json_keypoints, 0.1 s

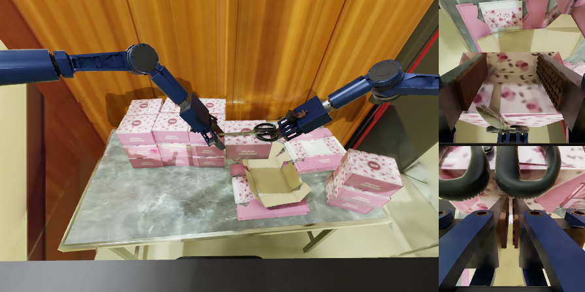R 472 -176 271, 1 72 -70, 100 -1 1, 4. L 467 -11 265, 0 -56 -83, 100 1 -1, 50. Base. Camera 19 0 720, 68 0 -73, -1 -100 0
{"right": {"points": [470.0, -261.4, 355.1, 459.7, -175.4, 271.2, 483.4, -175.6, 271.5]}, "left": {"points": [467.6, 55.5, 364.6, 502.5, -11.2, 264.7, 432.2, -11.5, 265.1]}, "base": [0.0, 0.0, 0.000]}

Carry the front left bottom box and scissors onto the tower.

{"right": {"points": [470.0, -261.3, 355.0, 459.4, -175.3, 271.1, 483.4, -175.5, 271.3]}, "base": [1.7, -9.3, -0.012]}
